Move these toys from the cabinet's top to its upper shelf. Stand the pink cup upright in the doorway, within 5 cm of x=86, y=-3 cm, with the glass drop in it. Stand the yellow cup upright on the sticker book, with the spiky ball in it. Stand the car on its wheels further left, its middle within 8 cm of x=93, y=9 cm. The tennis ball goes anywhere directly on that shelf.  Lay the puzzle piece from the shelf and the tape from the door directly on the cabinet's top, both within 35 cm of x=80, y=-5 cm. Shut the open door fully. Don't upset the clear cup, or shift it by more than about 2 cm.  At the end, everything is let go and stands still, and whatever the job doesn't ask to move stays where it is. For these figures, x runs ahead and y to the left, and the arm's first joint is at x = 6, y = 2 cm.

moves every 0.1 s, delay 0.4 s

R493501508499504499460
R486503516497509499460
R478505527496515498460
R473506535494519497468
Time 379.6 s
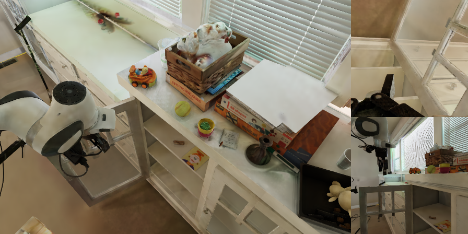C550 R425673368485595526424472559087e387582246

R477506533494518497478
R478506534494519497486
R480506536493520497500
R484505533494518497500
R482505535494519497500
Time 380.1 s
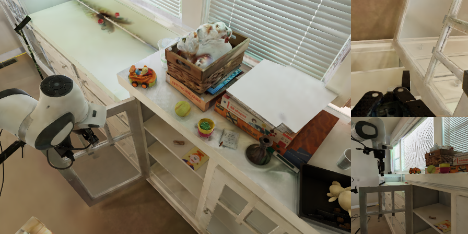C550 R416674376490597524434475571048e386581250

R480505537494521497500
R482505534494519497500
R479505536494519498500
R478506536493520498500
R481505531493518498500
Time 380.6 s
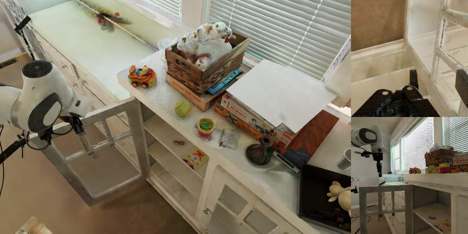C550 R407676386498598519451483585043e387580261

R479505533492519498500
R480505532492519498500
R480504531492519499500
R486503523494514499500
R488502520495512499500
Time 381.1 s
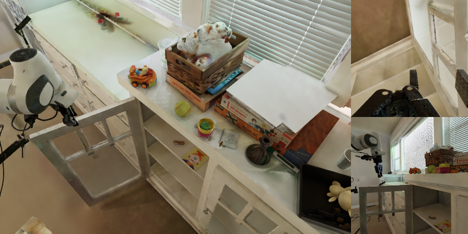C550 R398678398505599513471489595043e391581274

R489502517495510499500
R489501515495510499500
R489501513495508499500
R491501511496507499500
R493501509496506499500
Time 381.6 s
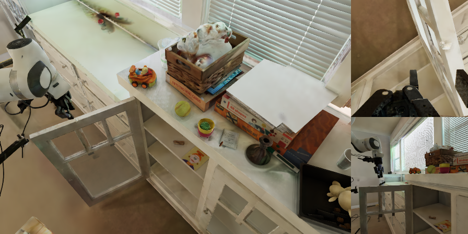C550 R392680407508599507487494599043e396584286

R494500508496506498500
R494500507496506498500
R493500507496506498500
R495500505497505499500
R497500503497503499500
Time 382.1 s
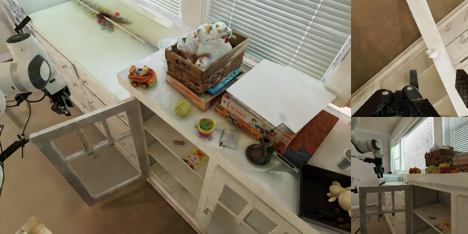C550 R389681411509600504495497600043e397587292

R500500501497502499500
R501499499497502498500
R501499499498502498500
R500499498
hold
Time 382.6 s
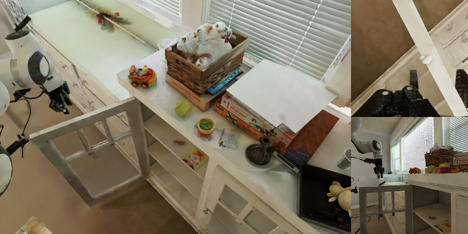C550 R387681414509600502499498600043e398588295

hold
hold
hold
hold
hold
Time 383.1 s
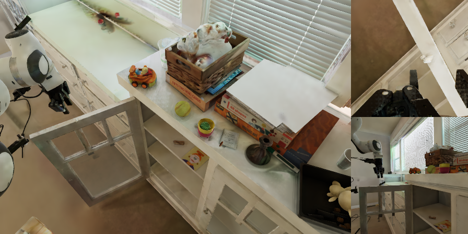C550 R387681413510599500501500600043e398589296

R503513499
R504527499
R505538499
R505545499
R504544500
R503539500
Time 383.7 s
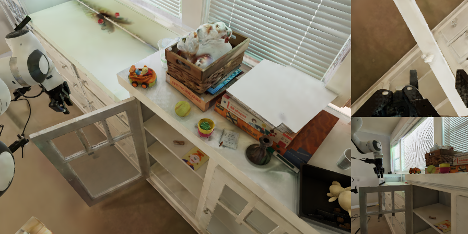C550 R388682413511599499501501600043e399589297

R501525500
R500513499
R499505499
hold
hold
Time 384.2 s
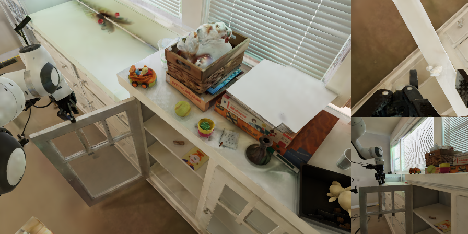C550 R390697413511599497501503600043e400592301

hold
R500500498502499500460
R501499496501499500460
R501498497501500500460
R501497497500500500469
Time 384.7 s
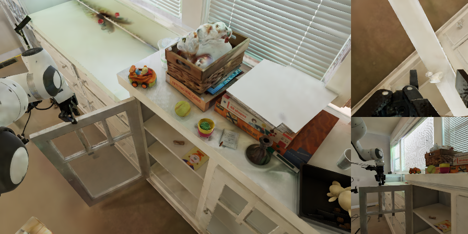C550 R389699414510599499501501600043e401592302

R501498498500500500478
R500500499500500500483
R500501500499500501484
R499501501499500501485
R499503500499500501492
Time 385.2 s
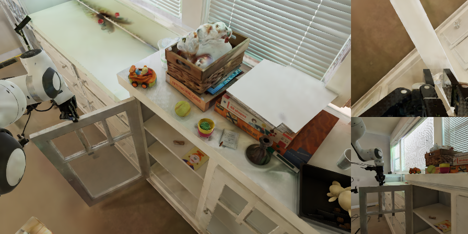C550 R389698413511599500501500600016e400591301

R499505499
R499505500
R499505500
R499505500
R499505500
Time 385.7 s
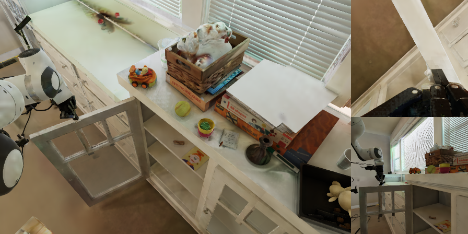C550 R390697413511599501501499600000e400591300

R498504500
R498504500
R498495500
R498486500
R498472500
R499459500
R499461501
R500466501
R499474500
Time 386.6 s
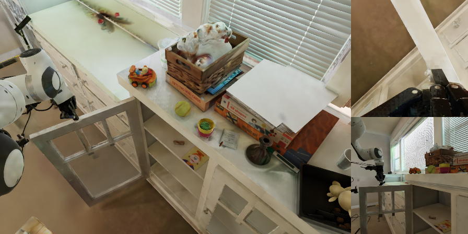C550 R390697413510599500502500600000e400591300

R498481499
R498483499
R498484499
R499485499
R499488499
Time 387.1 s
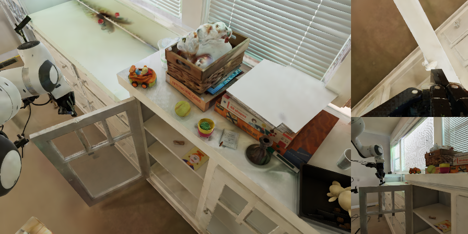C550 R390691413509600499502501600000e400590299

R500494499
hold
R501502500
R501503500
R501503501
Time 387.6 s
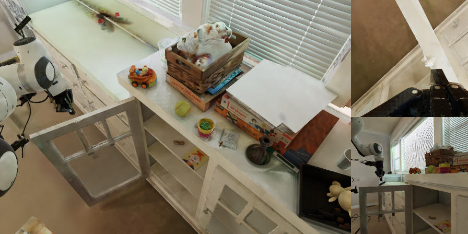C550 R389686413510599500501500600000e399589298

R501503501
R501503501
R501503501
R501503501
R501502501
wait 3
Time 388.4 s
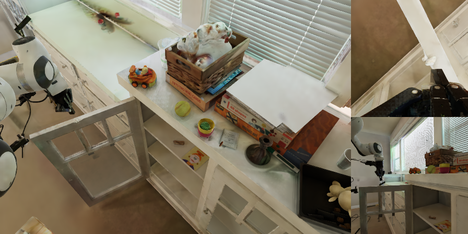C550 R389687413510599499501501600000e399589297

hold
R500505501501500501533
R499511501501500502533
R499517502501500504530
R499521502501500504521
R499522501501500504513
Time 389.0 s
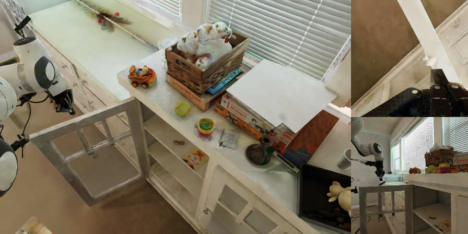C550 R390687413510599499501501600003e399590298

R499521501501499503500
R498516501
R498513500
R498511500
R498510500
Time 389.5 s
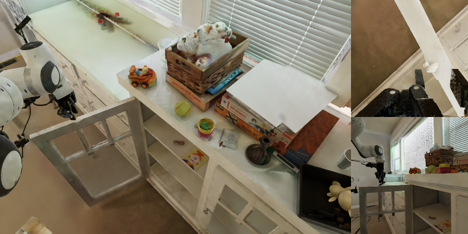C550 R390693413506600499501501600033e400591299

R499509500
R499509500
R499510501
R499508501
R499506501
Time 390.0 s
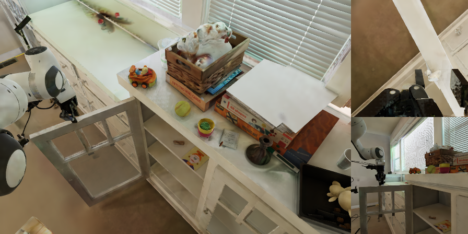C550 R389697413505600499500501600033e401591301

R499504501
R499503501
R500502500
hold
hold
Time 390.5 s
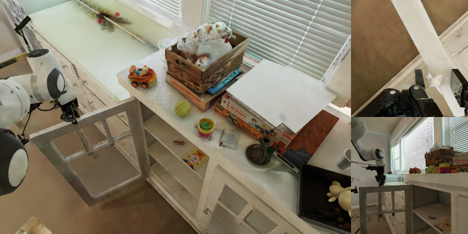C550 R389699413505600499500501600033e401592301

hold
hold
hold
hold
hold
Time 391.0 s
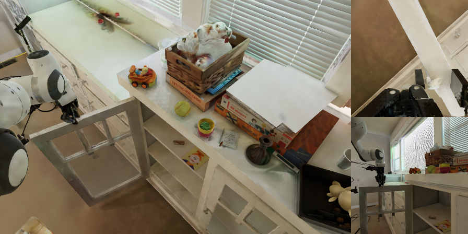C550 R389700414505600500500500600033e401592301

hold
R500499499500501500467
R500499499500501500467
R500499499500501500470
R499500499500501500478
R499500499500501500478
R499500500500501500478
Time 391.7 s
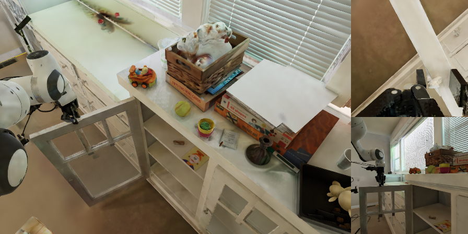C550 R389700413505600500500500600021e401592301

hold
hold
hold
hold
R500491500
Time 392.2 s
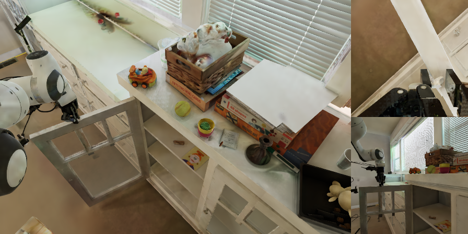C550 R389700413505600500500500600021e401591301

R500482500
R500467500
R500455500
R499462499
R497474498498499502490
R496487498497499503490
R496496498497498503490
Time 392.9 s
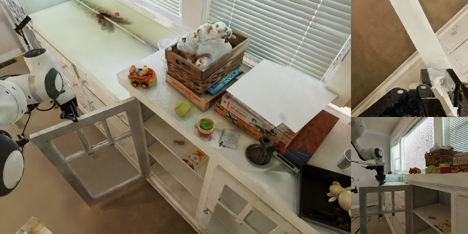C550 R390694414507600502501498600021e400590299

R496499499497498503490
R496498499497498503490
R497498501497498503490
R498498502498499502490
R499500504
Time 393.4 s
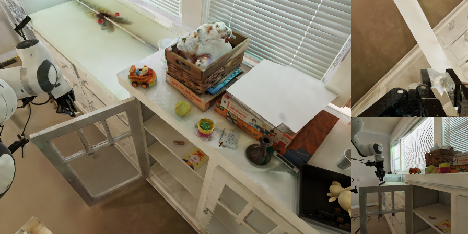C550 R390688413508600502502498600021e399589296

R499501503
R499502502
R499502501
hold
hold
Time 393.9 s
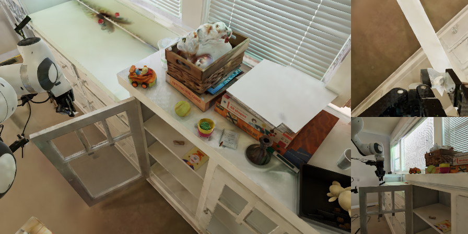C550 R389687413506600500500500600021e399589297

hold
hold
hold
hold
hold
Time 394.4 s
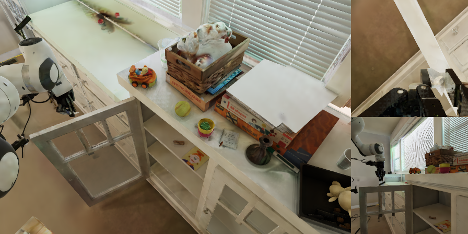C550 R389688413505600500500500600021e400589297

R513490500501498499490
R524480502501495498490
R541467503502491496490
R553457503502488494490
R561453503503486493490
R564452503503485492490
R560461502502486492490
R555469502502487492490
R550476503501488492490
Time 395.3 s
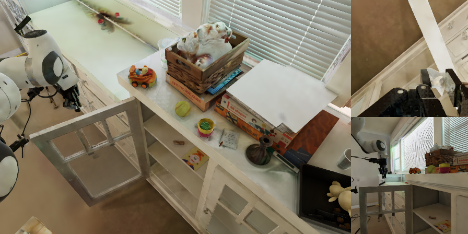C550 R401678415507600502491498600021e401589295

R550481503501488493490
R550484503501489493490
R552485503501489493490
R553488504501489493490
R553491505502489493490
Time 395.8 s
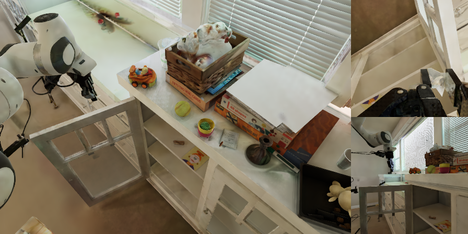C550 R421665417513599507475496597021e403587292

R553494507502489493490
R554498510502489493490
R555500512503488493490
R555502514503488493490
R555503514503489493490
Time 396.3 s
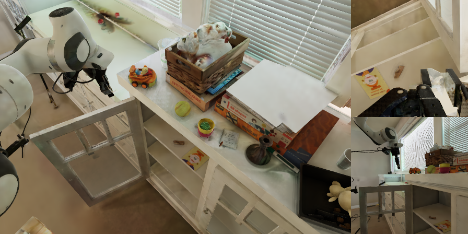C550 R439660417518598510464497593021e405588292

R555503514503489493490
R555503514503489494490
R555503514503489493490
R556503514503489493490
R554503514503489493490
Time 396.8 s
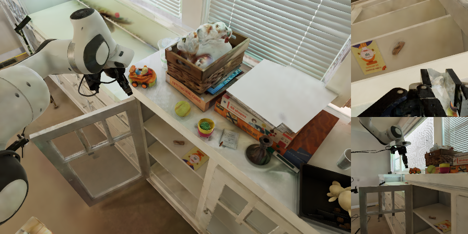C550 R457660418522597514452498588021e410589293

R539503512502491494490
R533509511502492495490
R528514511502493495490
R527516511502494495490
R526516509502495495490
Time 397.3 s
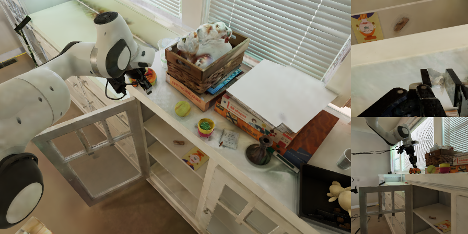C550 R475660420524595519443498582021e415592296

R520511508502496496490
R515511507501497496490
R511510507501497496490
R510511506501497496490
R509512506502498496490
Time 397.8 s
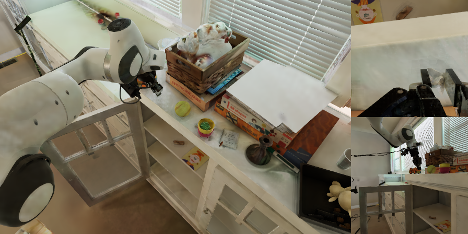C550 R482665421524595521438498579021e418594298

R509512505501498496490
R509513504501498496490
R508513503501498496490
R508510502501498496490
R507507501501498496490
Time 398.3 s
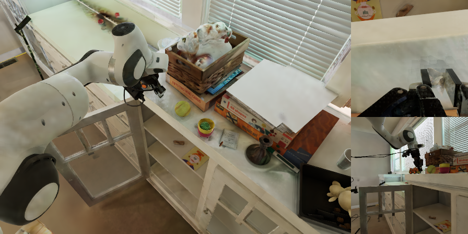C550 R483668422524595522438498578021e419595299

R506505501501498496490
R505504501501498496490
R505504500501498496490
R505504500501498496490
R504504499501499497518
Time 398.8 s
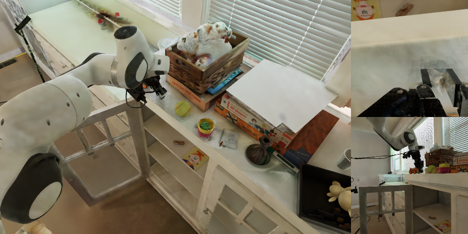C550 R484670423525594522437498578021e420596299

R502503499500499498518
R500501499500500499518
R499499499500500500511
R498498499
R498497499
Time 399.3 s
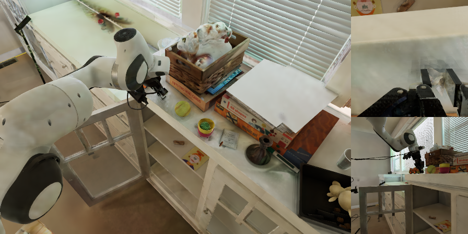C550 R486672423527594523436499577028e420596299

R498498499
R499498499
hold
hold
hold
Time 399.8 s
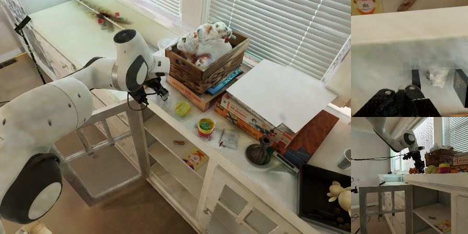C550 R486671423527593523436500577039e420596299

R498501499
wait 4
R497484497502500498500
R495468495503500496500
R499451483506499493500
R504441471508499491500
R513453460507499491500
R519468454507499492500
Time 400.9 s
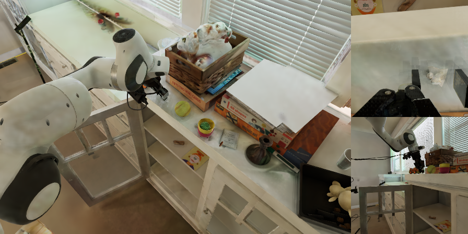C550 R485669423528593524436499577039e418594297

R522483452506499493500
R517495466504498495500
R516499467504498495540
R517498468505497495540
R521496464505497494538
